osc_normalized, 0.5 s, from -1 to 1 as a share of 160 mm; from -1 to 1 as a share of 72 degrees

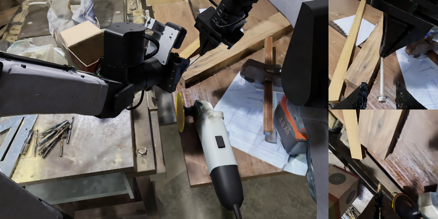R 465 -11 140, 12 39 -91, -50 -77 -40, 4. L 394 41 164, 77 -53 -36, -57 -82 0, 31. Camera -83 0 567, 63 12 -77, 11 -99 -6

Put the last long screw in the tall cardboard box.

[0.007, 0.000, 0.051, 0.011, -0.013, -0.002, 1.00, 0.003, 0.003, -0.002, -0.005, -0.001, -0.002, 0.33]
